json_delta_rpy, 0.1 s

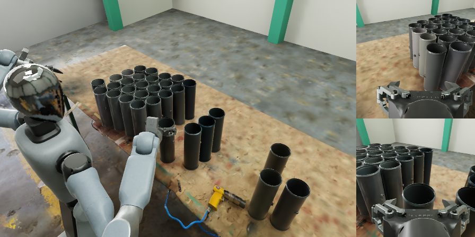R 448 -195 278, 74 48 -47, 54 -84 0, 103. L 305 568 302, 72 -40 -56, -49 -87 -1, 103. Camera -146 -866 1080, 55 53 -64, 69 -72 0

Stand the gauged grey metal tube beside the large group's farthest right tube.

{"right": {"position": {"x": 5.5, "y": 3.4, "z": -4.0}}}
